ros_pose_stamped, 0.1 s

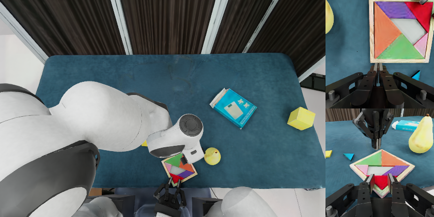R 133 -47 25, 87 -25 -42, -28 -96 1, 27. L 277 -75 32, 0 1 -100, -47 88 1, 1. Camera 103 -9 866, 40 2 -91, 3 -100 -1
right_pose: {position: {x: 0.1335, y: -0.0470, z: 0.0255}, orientation: {x: 0.834, y: -0.114, z: 0.534, w: 0.079}}
right_gripper: {position: 0.0268}
left_pose: {position: {x: 0.2774, y: -0.0753, z: 0.0322}, orientation: {x: -0.242, y: 0.970, z: 0.004, w: 0.003}}
left_gripper: {position: 0.0012}

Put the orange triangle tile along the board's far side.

right_pose: {position: {x: 0.1228, y: -0.0473, z: -0.0024}, orientation: {x: 0.856, y: -0.119, z: 0.498, w: 0.078}}
right_gripper: {position: 0.0267}
left_pose: {position: {x: 0.2767, y: -0.0773, z: 0.0289}, orientation: {x: -0.242, y: 0.970, z: 0.004, w: -0.002}}
left_gripper: {position: 0.0002}
